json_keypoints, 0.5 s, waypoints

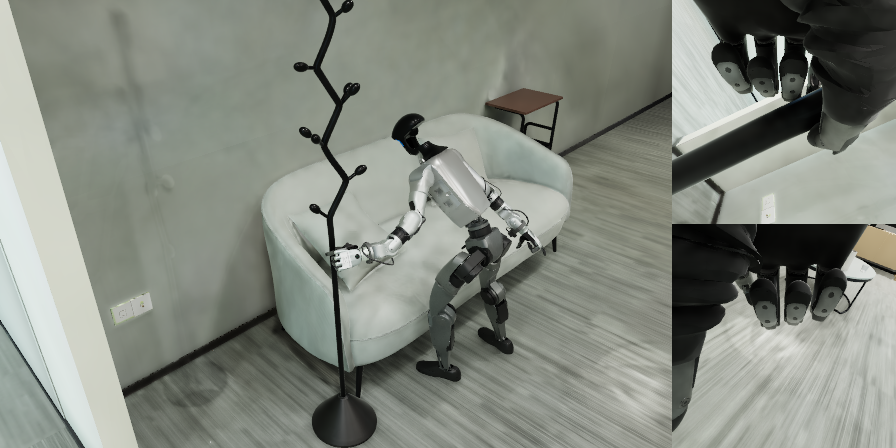R -364 -214 574, 17 -2 -99, 99 3 17, 91, tips -27 -51 133, -35 -166 122, -3 -86 83, 11 -90 81, 23 -97 75. L 158 544 843, 99 -14 0, 14 99 -1, 11, tips 6 88 131, 7 114 134, 8 90 84, 21 93 81, 32 98 73. Camera -759 1975 1915, 46 -74 -49, -86 -51 -3
{"right": {"points": [-384.8, -210.8, 691.8, -419.2, -215.4, 564.2, -309.8, -211.7, 582.9], "thumb": [-26.6, -50.8, 132.7], "index": [-34.6, -165.7, 122.0], "middle": [-2.7, -85.8, 83.3], "ring": [10.5, -90.2, 81.1], "little": [23.0, -97.3, 75.2]}, "left": {"points": [39.1, 560.6, 842.8, 160.1, 559.7, 842.5, 155.8, 528.8, 842.8], "thumb": [6.0, 87.6, 130.9], "index": [6.6, 113.5, 133.6], "middle": [8.4, 90.3, 83.8], "ring": [21.3, 92.7, 80.6], "little": [31.6, 98.1, 72.7]}}

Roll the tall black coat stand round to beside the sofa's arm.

{"right": {"points": [-384.9, -210.8, 691.9, -419.3, -215.5, 564.3, -309.9, -211.7, 583.0]}, "left": {"points": [38.2, 524.6, 846.4, 158.0, 513.4, 845.9, 154.5, 493.7, 846.1], "thumb": [6.2, 87.6, 130.9], "index": [6.5, 113.9, 133.7], "middle": [8.6, 90.2, 84.2]}}
